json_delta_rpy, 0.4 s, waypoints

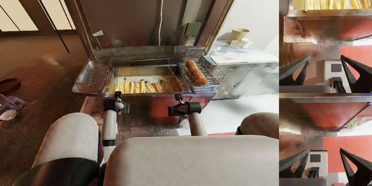R 438 -189 235, 47 -1 -88, 0 -100 1, 90. L 463 206 250, 50 0 -87, 0 -100 0, 89. Base. Camera 63 63 841, 68 0 -73, -1 -100 -2

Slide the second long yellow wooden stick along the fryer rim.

{"right": {"position": {"x": 0.0, "y": -0.3, "z": -0.2}, "grip": 0.99}, "left": {"position": {"x": 0.2, "y": 0.0, "z": 0.1}, "rotation": {"roll": 0.1, "pitch": 0.0, "yaw": 0.0}}, "base": {"forward": 18.3, "left": -5.8, "turn_left": 0.1}}
